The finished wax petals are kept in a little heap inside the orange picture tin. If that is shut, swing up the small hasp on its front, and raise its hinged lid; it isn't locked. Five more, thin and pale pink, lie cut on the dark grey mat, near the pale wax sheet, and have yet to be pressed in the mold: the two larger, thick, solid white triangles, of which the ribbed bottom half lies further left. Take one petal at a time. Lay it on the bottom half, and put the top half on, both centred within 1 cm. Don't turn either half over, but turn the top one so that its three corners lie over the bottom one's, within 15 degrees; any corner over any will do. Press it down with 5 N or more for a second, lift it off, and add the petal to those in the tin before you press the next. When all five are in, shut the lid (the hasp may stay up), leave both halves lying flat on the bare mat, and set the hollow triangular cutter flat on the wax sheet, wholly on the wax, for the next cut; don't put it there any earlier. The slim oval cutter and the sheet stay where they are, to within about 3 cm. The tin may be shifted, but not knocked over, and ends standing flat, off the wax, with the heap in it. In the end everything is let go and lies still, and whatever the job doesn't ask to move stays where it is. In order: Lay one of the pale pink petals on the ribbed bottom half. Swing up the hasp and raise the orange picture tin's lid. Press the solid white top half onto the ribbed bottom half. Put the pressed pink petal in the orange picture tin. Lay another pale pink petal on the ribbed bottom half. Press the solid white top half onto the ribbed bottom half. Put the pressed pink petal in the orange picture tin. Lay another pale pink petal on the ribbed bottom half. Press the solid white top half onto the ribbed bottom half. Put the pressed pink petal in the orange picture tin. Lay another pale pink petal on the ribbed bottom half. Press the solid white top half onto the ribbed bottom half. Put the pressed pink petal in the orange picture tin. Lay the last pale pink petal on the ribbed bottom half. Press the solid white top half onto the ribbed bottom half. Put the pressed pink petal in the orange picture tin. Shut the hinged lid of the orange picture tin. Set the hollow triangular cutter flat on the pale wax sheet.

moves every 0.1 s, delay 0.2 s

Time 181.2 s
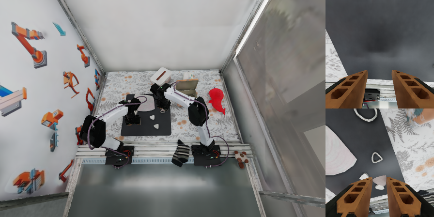C561 R504717372494600507581509442026 L448732341498600495599502513048

R573475544520558506500 L576494553504475498500
R565477541520552505500 L575495549503476499500
R557479537519546504500 L572495543500476499500
R540481528516535503500 L562501534499479500500
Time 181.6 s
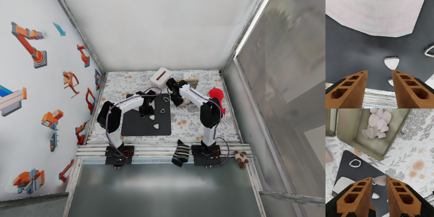C561 R528714381500598520540519410026 L474730360501600501594499534048

R529482521514526502500 L553507528498482501500
R516481515511517501500 L533516515496487502500
R510481510509511501500 L521522507496491502500
R507481508508508500500 L508520499496495502500
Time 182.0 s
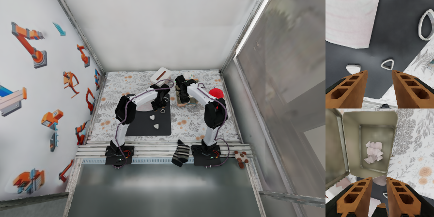C561 R536714385504596526520525405026 L491732370502600502588497547048

R506482507508506500500 L506516499498497501500
R506482507508505500500 L507509500
R506482507507505500500 L507507500
R505484505506504500500 L507507501
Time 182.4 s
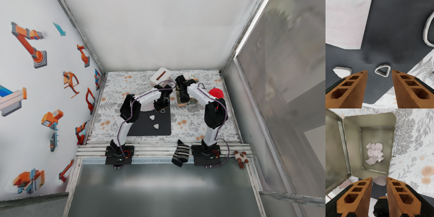C561 R536714386504596528517527405026 L491736370500600500586500552048

R504489504504503499500 L506507501
R501494503 L506507501
R500497502 L506507501
R499497502 L506506501
